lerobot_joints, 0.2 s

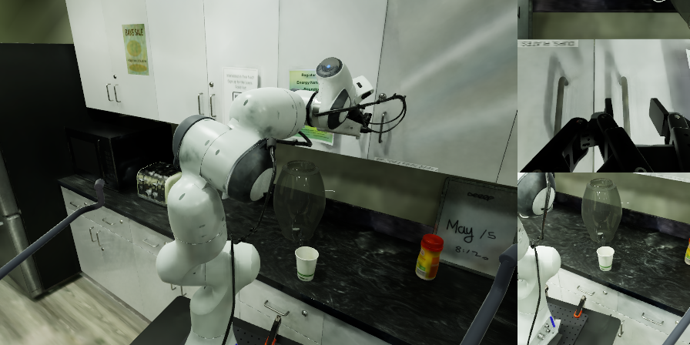R joints 25 -27 -41 -118 -16 149 -3, 585 -233 587, 78 -12 -62, 17 99 1, 44. Camera -542 -394 841, 84 40 -36, 43 -90 0
{"j1.pos": 25.2, "j2.pos": -26.9, "j3.pos": -41.2, "j4.pos": -117.9, "j5.pos": -15.9, "j6.pos": 149.1, "j7.pos": -2.9, "grip.pos": 49}

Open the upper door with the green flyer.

{"j1.pos": 29.2, "j2.pos": -21.1, "j3.pos": -45.2, "j4.pos": -112.7, "j5.pos": -12.3, "j6.pos": 149.5, "j7.pos": -5.2, "grip.pos": 49}
